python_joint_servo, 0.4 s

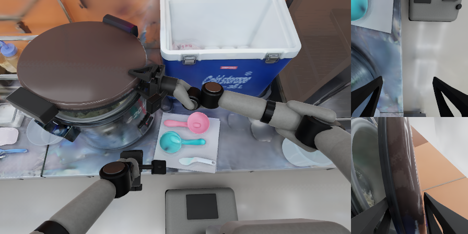R joints -49 2 -67 -81 -21 -11 3, 450 292 382, 26 97 3, 33 -12 94, 46. L joints -85 93 -115 -126 -4 23 -44, 202 311 181, 0 1 -100, -100 0 0, 79. Camera 94 183 900, 40 -2 -92, -4 -100 1
right.servo_j([-0.859, 0.041, -1.163, -1.410, -0.365, -0.200, 0.061])
right.gripper.move(0.046)
left.servo_j([-1.489, 1.630, -2.008, -2.205, -0.077, 0.398, -0.770])
left.gripper.move(0.079)

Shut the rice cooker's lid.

right.servo_j([-0.830, 0.011, -1.200, -1.372, -0.618, -0.165, 0.134])
right.gripper.move(0.044)
left.gripper.move(0.080)
